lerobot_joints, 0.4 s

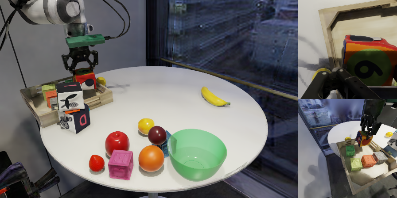R joints 15 20 15 -110 -7 130 -44, 543 291 114, -1 -1 -100, -98 20 0, 69. Camera 185 -490 448, 60 64 -48, 72 -69 0
{"j1.pos": 14.7, "j2.pos": 20.3, "j3.pos": 14.6, "j4.pos": -110.4, "j5.pos": -6.9, "j6.pos": 129.9, "j7.pos": -44.3, "grip.pos": 79}

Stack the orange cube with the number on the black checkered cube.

{"j1.pos": 12.0, "j2.pos": 3.8, "j3.pos": 14.7, "j4.pos": -113.8, "j5.pos": -0.2, "j6.pos": 117.7, "j7.pos": -50.7, "grip.pos": 33}
